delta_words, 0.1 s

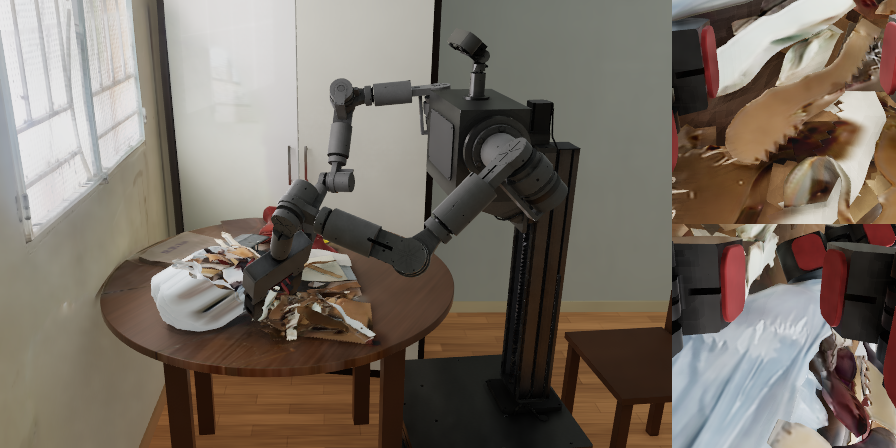R -168 808 1763, -29 37 -88, -5 -92 -38, 54. L -178 830 1668, -15 74 65, 78 -32 54, 106. Camera 880, 0 34 94, 100 0 0

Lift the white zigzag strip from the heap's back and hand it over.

R left 1 up 2 near 1 tipaway 1 close 1 L right 0
